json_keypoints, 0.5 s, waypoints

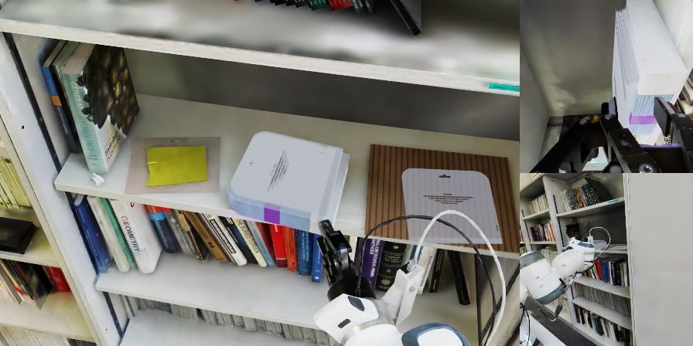R 645 -51 499, 94 34 -2, -1 -2 -100, 38. Camera -5 -4 1354, 68 7 -73, 9 -100 -1
{"arm": {"points": [531.6, -91.1, 501.6, 645.0, -50.2, 528.5, 644.2, -51.1, 470.2]}}

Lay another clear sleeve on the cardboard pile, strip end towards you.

{"arm": {"points": [552.3, -86.3, 507.3, 665.1, -45.0, 528.8, 664.9, -45.0, 485.2]}}
